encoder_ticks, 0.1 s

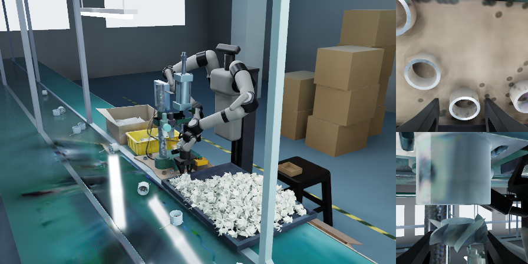R joints -66 34 -115 -124 -115 26 -72, 333 39 141, 85 23 -48, -26 96 0, 41. L joints -47 51 -68 -102 -10 40 -58, 423 200 17, 0 0 -100, -100 2 0, 37. Camera 1281 1545 823, -54 -77 -34, -82 57 0
1298,2438,739,632,741,2344,1226,41,1510,2630,1269,888,1932,2502,1393,37

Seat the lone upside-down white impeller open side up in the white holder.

1309,2434,738,641,731,2350,1214,36,1510,2630,1269,888,1932,2502,1393,37
